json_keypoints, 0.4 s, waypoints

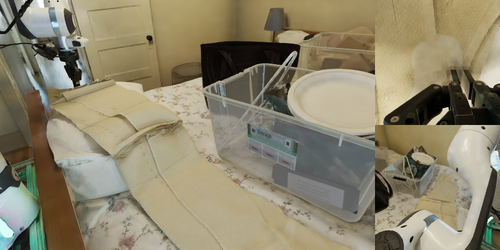R 294 557 177, -2 0 -100, -20 98 0, 12. Camera 185 -547 539, 45 74 -51, 84 -54 -4
{"arm": {"points": [297.4, 557.3, 296.7, 297.7, 541.4, 176.7, 291.2, 572.3, 176.8]}}

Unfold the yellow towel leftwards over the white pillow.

{"arm": {"points": [301.8, 566.6, 303.2, 303.6, 557.0, 183.2, 299.5, 576.7, 183.2]}}
